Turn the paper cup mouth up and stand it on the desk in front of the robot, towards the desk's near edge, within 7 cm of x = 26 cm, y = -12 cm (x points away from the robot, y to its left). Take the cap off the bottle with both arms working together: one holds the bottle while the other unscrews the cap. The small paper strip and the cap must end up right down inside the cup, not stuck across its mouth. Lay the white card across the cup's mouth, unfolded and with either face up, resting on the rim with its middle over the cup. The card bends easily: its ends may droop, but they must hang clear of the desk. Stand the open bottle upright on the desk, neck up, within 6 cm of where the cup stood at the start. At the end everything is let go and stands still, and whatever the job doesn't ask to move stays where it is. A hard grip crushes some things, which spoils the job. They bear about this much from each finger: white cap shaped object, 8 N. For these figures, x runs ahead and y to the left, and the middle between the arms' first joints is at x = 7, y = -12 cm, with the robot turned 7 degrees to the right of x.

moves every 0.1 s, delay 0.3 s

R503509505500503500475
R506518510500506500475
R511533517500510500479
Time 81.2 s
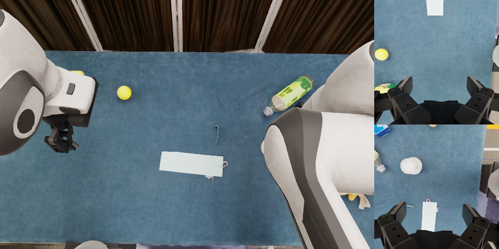C568 R554644293501600499493499400085e545559176 L432645306499600498491498400085e420559189

R513539521500513500488
R515545525501515500500
R516547528501516500500
R516549528501517500500
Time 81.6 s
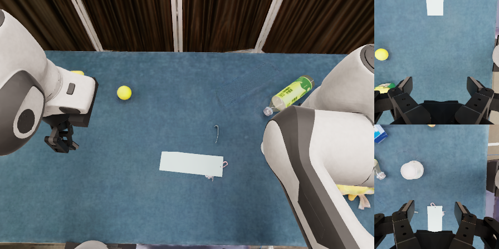C568 R556650296501600498485498401062e544557181 L432645306499600498491498400085e420559189

R516549528500516500500
R514542525501514500500
R512537523501513500500
R509526516501509500500
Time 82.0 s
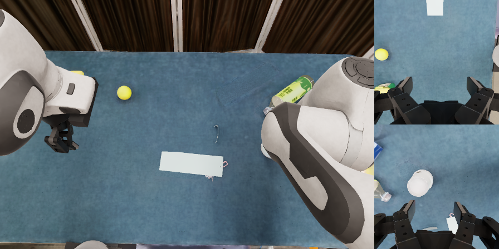C568 R564672307500600499459499409059e546552205 L432645306499600498491498400085e420559189

R506519512500506500500
R503508506500504500500
R501502502
hold
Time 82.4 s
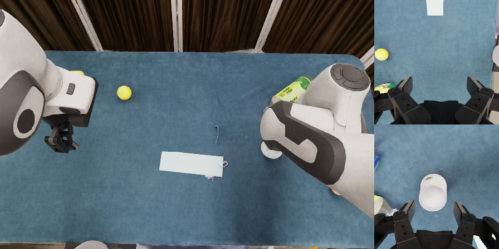C568 R568685315500600500446500416059e550552223 L432645306499600498491498400085e420559189

hold
hold
hold
hold
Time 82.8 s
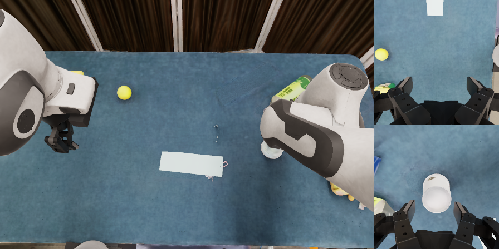C568 R569687316500600500443500418059e551552226 L432645306499600498491498400085e420559189

R500511498
R500521496500501500500
R500532498
R501534501
R501527503
R501520502
R501512502
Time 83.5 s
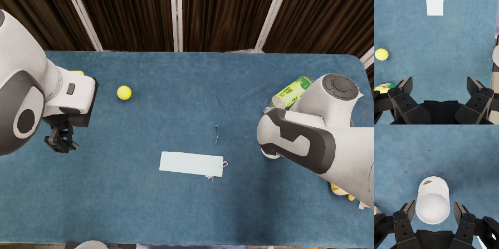C568 R569696315499600500442499418059e552554232 L432645306499600498491498400085e420559189

R501510501
R501507501
R501505501
R501504501
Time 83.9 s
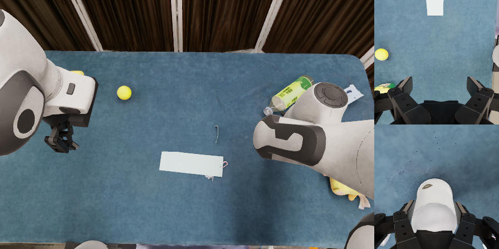C568 R569703315499600500442500418060e554556239 L432645306499600498491498400085e420559189

R501504501
R501504501
R501504501
R501504501
R501504501
R501504501
R501504501
R501504501
R501504501
R501503501
R500491501500501500500 L500500500500500500494
R498479500499501501500 L500500500500500500494
R486466496496503510500
R473464492492505519500
R465470492491507526500
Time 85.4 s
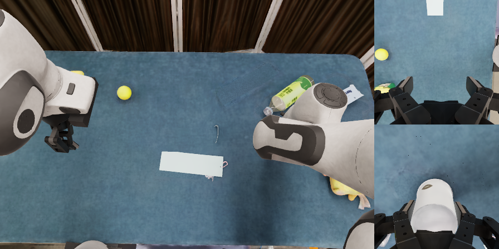C568 R569702315500600500442500419060e554556238 L432645306499600498491498400081e420559189

R466475493490508527500
R466477492490508527500 L509501501499500494500
R467475494490507527500 L517501503498501489500
R468474496491507527500 L528503506497501481500
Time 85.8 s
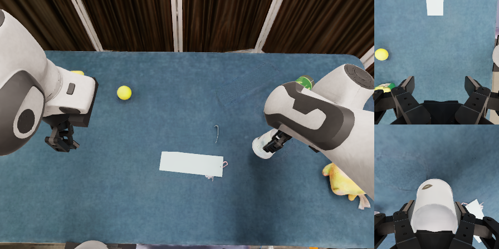C568 R558689312473596491438475426060e552553229 L432645306499600498491498400079e420559189

R469474497491508527500 L534503508497501478500
R471473497491508526500 L541504508497502473500
R471472498490508526500 L542503508496502472500
R474473500490508526500 L543503509496501471500
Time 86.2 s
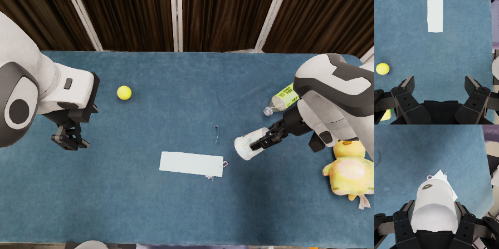C568 R544678309437576483446442439060e554554231 L440645307517598495490497401079e417558193

R477474502490508527500 L543503510496501472500
R480475503491508527500 L544502509496501472500
R481476504491508526500 L543502509496502472500
R484478505491509526500 L542502510496502471500
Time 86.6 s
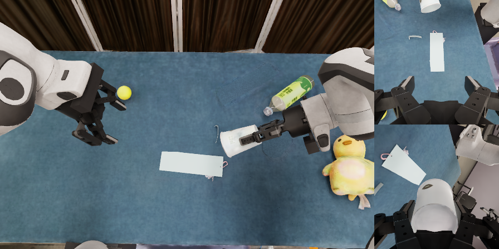C568 R533668307414549483464420452060e557555236 L455646309550586490487496401079e412555201

R485478505490509526500 L542502510496502471500
R489480506490509526500 L542503510497501471500
R491482507490508526500 L542502510497501471500
R493484509490508526500 L542502510496501471500
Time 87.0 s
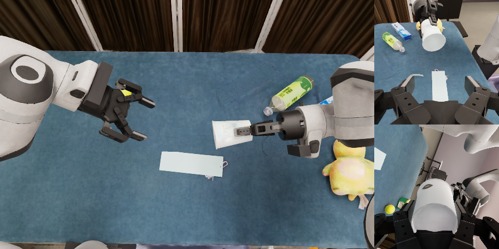C568 R525657308401511490493406467060e562559244 L473647311579558483483495402079e411552217

R495486509490509526500 L541502510496502472500
R497488509491508523500 L537503510497501475500
R498489508492507521500 L532502509497501478500
R499492507495506515500 L524500507498500483500
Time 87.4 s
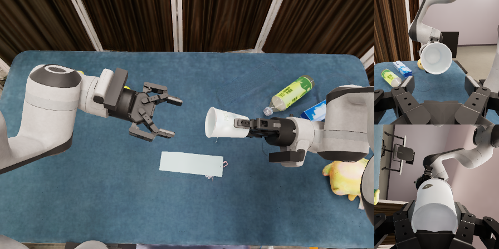C568 R521648311405468505531407482060e567566254 L492648314597515479479497402079e423553243

R499495505496505511500 L518500507499500487500
R500498503498502505500 L508500504499500494500
R501499503 L502499502
R501501502 L499499502
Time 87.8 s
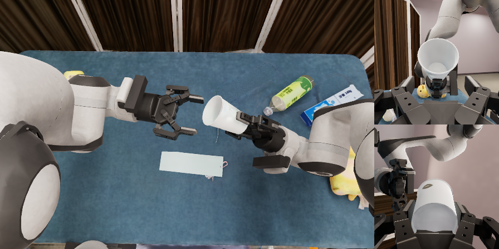C568 R520644313418445517554417487060e571572261 L505649316596486477477499403079e437561261

hold
hold
hold
hold
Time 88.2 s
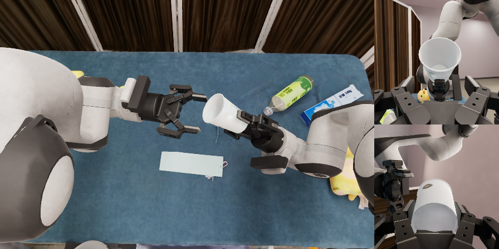C568 R520644314420442518556418487060e571572262 L506649317596482478477500403079e439563264

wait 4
L508498498
L517495496
L526493495
L529492494
L523494495
L518496496
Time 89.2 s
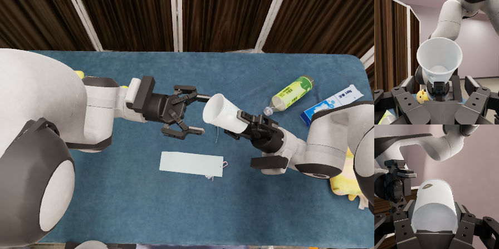C568 R520644314420443519556418487060e571573262 L510648316596483477476500403079e439562263

L508498498
L503499499
hold
hold
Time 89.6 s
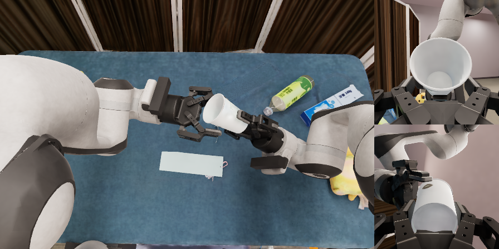C568 R520644314420443519556418487060e571573262 L519646314596483477476500403079e440561260

hold
L500498500500499500486
L500499500500499500486
L499499500500500500489
hold
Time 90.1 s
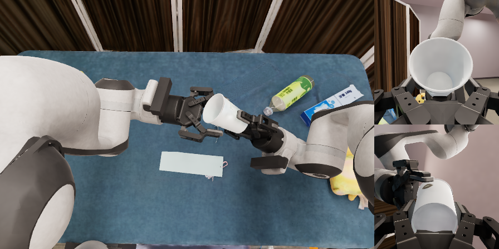C568 R520644314420443519556418487060e571573262 L519646314596483477477500403077e441561260

L497498501
L494496502
L492494502
L492494501
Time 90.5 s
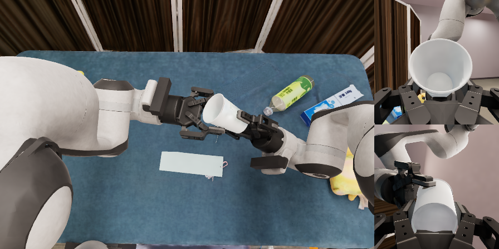C568 R520644314420443519556418487060e571573262 L519645314596483478477499403065e440561260

L492494501
L491494501
R505503500 L489492502
R507505499 L487491502
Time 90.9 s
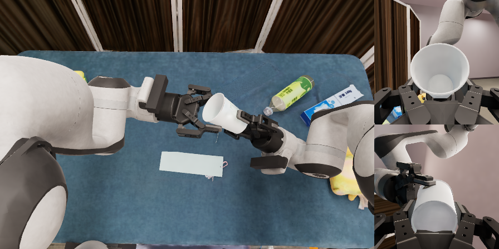C568 R520644314420442518556418487060e571573262 L517644315596483477477499403065e439560259

R510508497 L483490501
R512508496 L478488501501501501500
R516509499503498497500 L476505487506507508500
R518509501506496493500 L479523473510513514500
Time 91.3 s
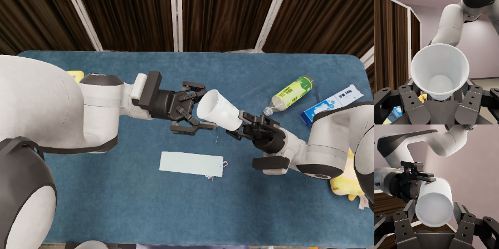C568 R522645314420443519556418487060e573574263 L513641316596483478477500403065e436559257

R520509507510492487500 L485540463513517518500
R521510511513491483500 L486543462513517518500
R523511513515489480500 L486544461514518519500
R523511513516489479500 L486543461514517519500
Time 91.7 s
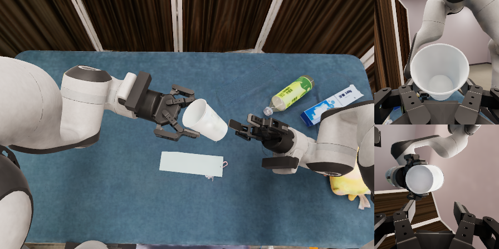C568 R527649313417446516552416485060e575576264 L505644311594495468468504405065e433557255

R523512512516488479500 L486543461514517519500
R523512513515489479500 L486545460514517519500
R524512513515489480500 L485544461513518518500
R525512513515489480500 L485544462514517519500
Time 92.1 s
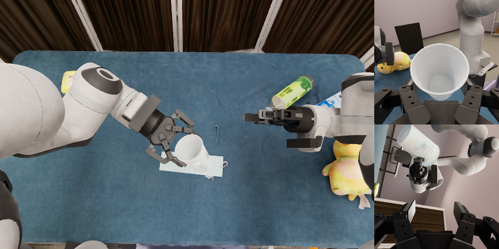C568 R538654319404474492527408471060e575576264 L498664293578531445440510420065e432555250

R525512513516488479500 L486542467512515517500
R524513514516488479500 L488541470511513515500
R523512513515489479500 L492536481506508509500
R524512513515489480500 L496532492504504505500
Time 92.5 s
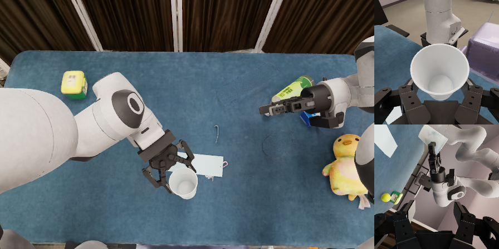C568 R549659325403507475505412453060e574575264 L492683278551560438420505440065e433554245

R524513513516488480500 L499526499
R523513514515488480500 L500524501
R517513512514488483500 L502517501
R513511510512487486500 L501513501
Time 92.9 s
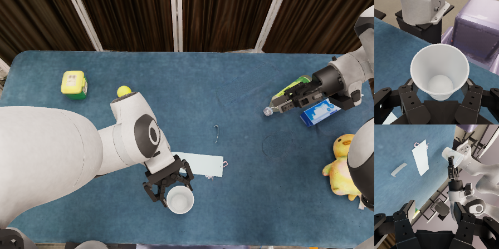C568 R559665331416542466490426434059e571574264 L489697271536571439414500448065e437555245

R506509506508489492500 L501510501
R501507505505491495500 L501511501
R499504501502495499500 L501508501
L501503501
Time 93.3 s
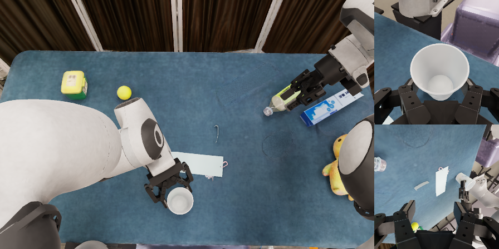C568 R566670336434566463487443419059e567572263 L489703271536571439414500449065e443557250

hold
hold
hold
hold
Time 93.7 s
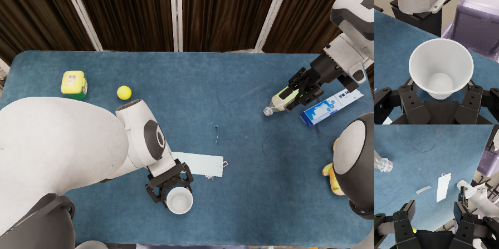C568 R566671337438569462491445417059e566572264 L489706271536571439414500449065e445559252

hold
hold
R502502503503497497525 L500500500500500500520
R504505505506493494525 L500500500500500500520
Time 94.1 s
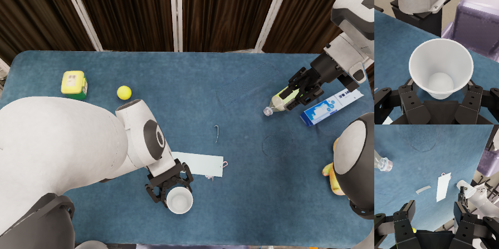C568 R566671337438568461491445417059e566572264 L489706271536571439414500449065e444559252

R507510509510489490522 L500500501500500500517
R508513510511486488513 L500499501500500500509
R511516512513484486500 L496491508
R512515512514483486500 L491483515
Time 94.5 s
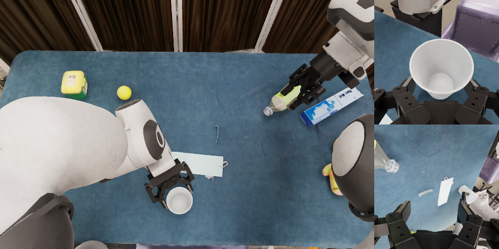C568 R568672339445574462494451413077e564572264 L489706271536571439414500449080e444558252

R512516513515483485500 L481467521
R513516512515483485500 L475459522
R512516513515483485500 L469450515499498500500
R511516513515483485500 L466447509499496501500
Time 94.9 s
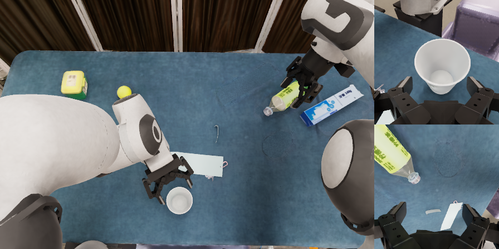C568 R572678344469589467508468406085e560569262 L487701275537571440414500449085e440557250

R512515513515482485500 L474453512500485501500
R512516513515482485500 L484461521500476501500
R513515513515483485500 L496474524500472500500
R513515514515483485500 L501480524499473500500
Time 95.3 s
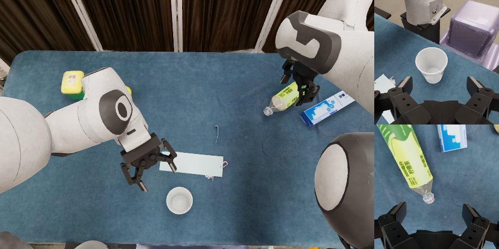C568 R576683350492598481525483405085e556566258 L477684281539570440416500446085e427552240

R511512512514485487500 L505483524500472500500
R509511510512487489500 L504483524500472500500
R508508508509490491500 L503484524501472500500
R506507507507493493500 L504484524500473500500
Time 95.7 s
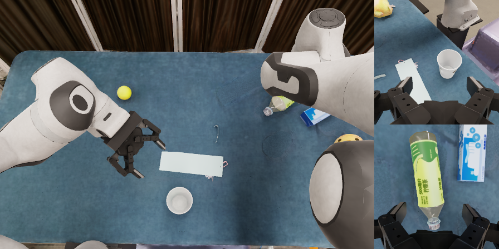C568 R582690357518598506549496413085e553564256 L474670292560571462447500415085e414552224

R502503504504496496500 L505484525500472500500
L505484525500472500500
L504486522500475500500
L504487519500478500500
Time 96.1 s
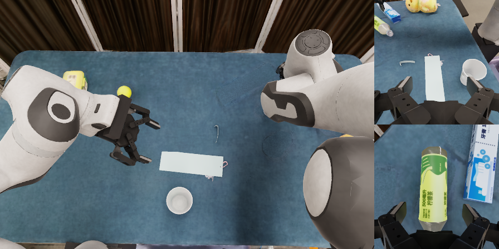C568 R585693360527594520560500420085e552565257 L475662303570570489485500401085e409553213

L503491515500483500500
L503493510500488501500
L502498504500494500500
L501499502
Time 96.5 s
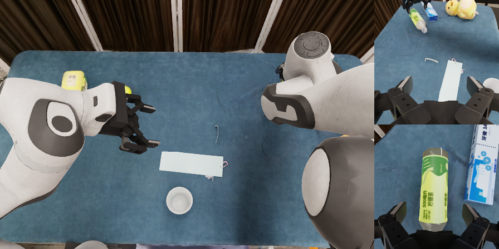C568 R585693360527594521560500420085e552565257 L476657312570570512517500401085e408555205

hold
hold
hold
hold
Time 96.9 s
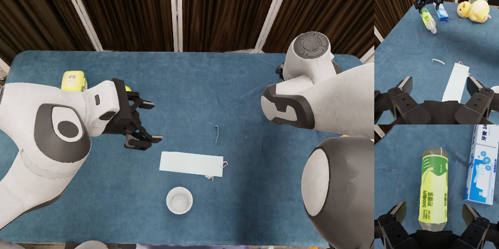C568 R585693360528594521560500420085e552565257 L476655315568571520528500404085e408555204

hold
hold
R502509502
R504517505
R507528508
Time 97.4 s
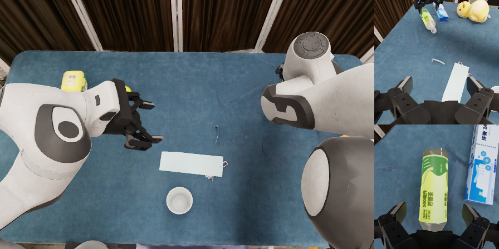C568 R585693360528594521560500420085e552565258 L477655314568571520528500404085e408555204

R509531511
R509529510
R508526508
R507520506
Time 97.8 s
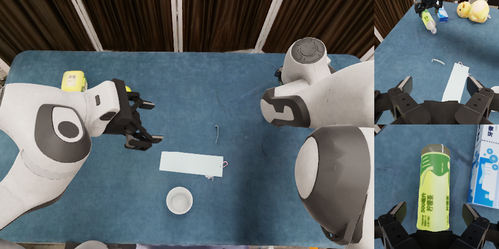C568 R586700361528594521560500420085e552569263 L477655314568571520528500404085e408555204

R506517506
R504509504
R501504503
hold
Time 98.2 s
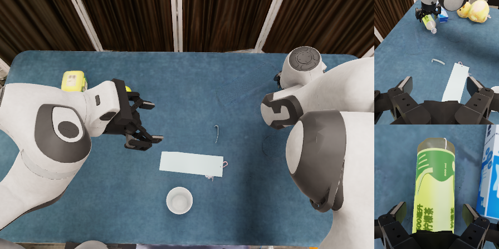C568 R589709363528594521560500420085e553575269 L477655314568571520528500404085e408555204

hold
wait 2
R500500500499500500460 L500500500500500500465
R500500500499500500460 L500500500500500500465
R500500500500500500460 L500500500500500500468
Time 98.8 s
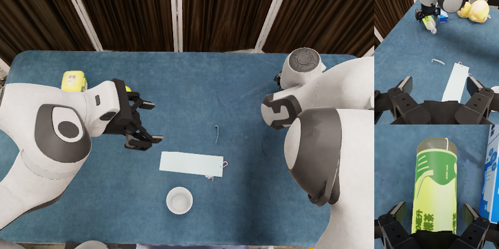C568 R590712364528594521560500420085e554577271 L477655314568571520528500404085e408555204

R500501500500500501460 L500500500500501500477
R501501500500500501460 L500500500500501500486
R501501500500500500460 L500500500499500500495
R500490499500500500460
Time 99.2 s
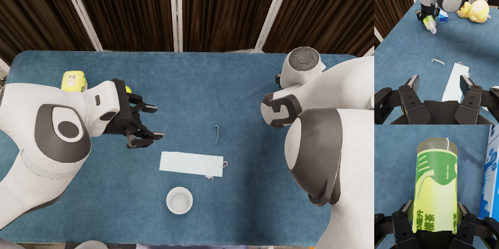C568 R590712364528594520560500420059e554577271 L477655314568571520527500404059e408555204

R499478499500500500460
R493460495499501502490
R487451491497502505490
R468461478494505511490
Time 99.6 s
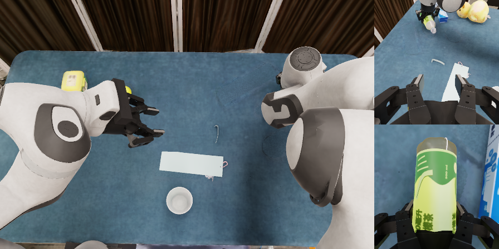C568 R590710365527594521561500420055e554575269 L477655314568570519527500404050e408555204

R456474470492507516490
R446488464490508518490 Le506500498
R447489466491509519490 Le506499497
R448489466491509519490 L509497502
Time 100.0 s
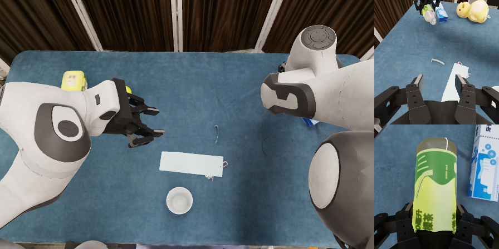C568 R581694359519597514556502417055e555566258 L477655314568571519527500404050e408555204

R448489466491508519490 L519495504
R448490465491508518490 L534493507
R447489467492509518490 L541492509
R453490469493508516490 L542492509
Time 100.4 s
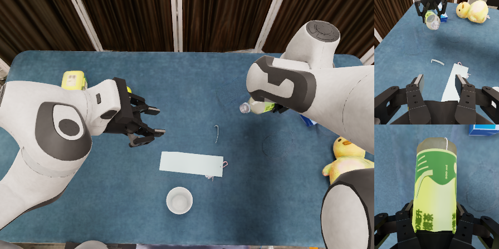C568 R561690347496600502545503411055e553560249 L477655315568571519527500404050e410555204

R459491473493507515490 L539492509
R470493481495505511490 L528494506
R478495486497503508490 L522495505
R490496493499502504490 L509498502
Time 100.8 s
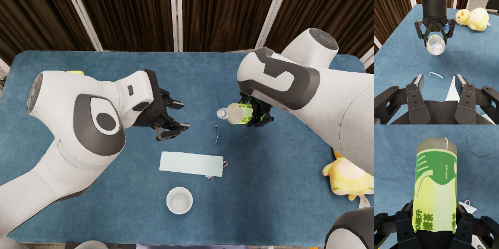C568 R538686332469595491531501405055e551557242 L494651317568571519527500404050e414553211

R497498498 L503499501
R501499502
hold
hold
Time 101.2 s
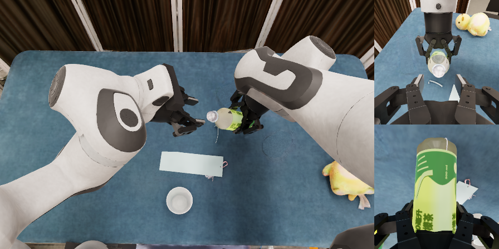C568 R530685327459591488527499404055e550556239 L502650319568571519527500404050e417552215

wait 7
L507508502
L514516505
L521524508
L523524510
L518517508
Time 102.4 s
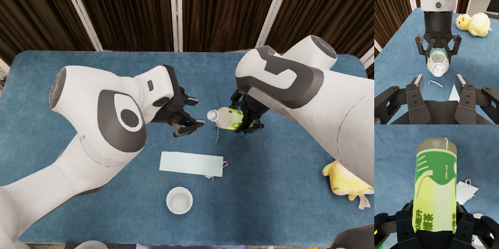C568 R530684327459591488527500404055e550556239 L502650319568571519527500404050e417552215

L514513506
L507505504
L503502502
hold
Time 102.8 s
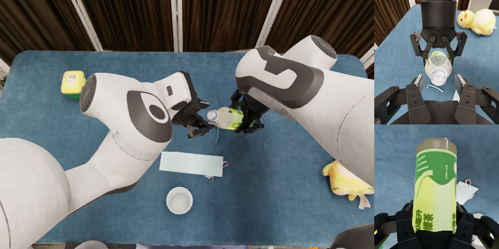C568 R530684327459591488527500404055e550556239 L510659321568571519527499404050e425551227

hold
hold
L501501500500500500460
L501502501500500500460
L501502501500500500460
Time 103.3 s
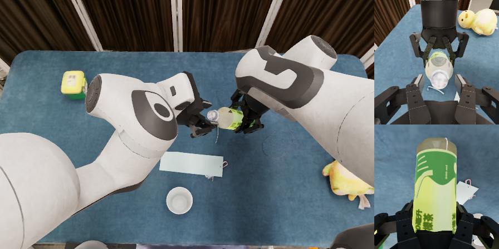C568 R530684327459591488527500404055e550556239 L512661322568571519527500404050e427551229

L501502501500500500462
L502500501500500500471
L502500501500500500475
L501500500493493498475
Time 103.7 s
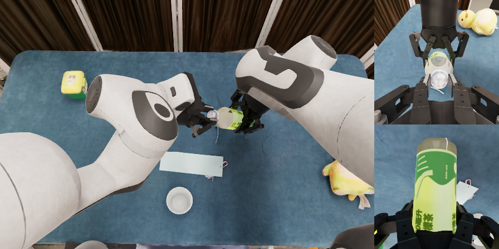C568 R530685327459591488527500404055e550556239 L512661322568571519527500404027e427551229

L500500500486486496475
L500500500476476493490
L500499500468467491490
L500499500465464490490
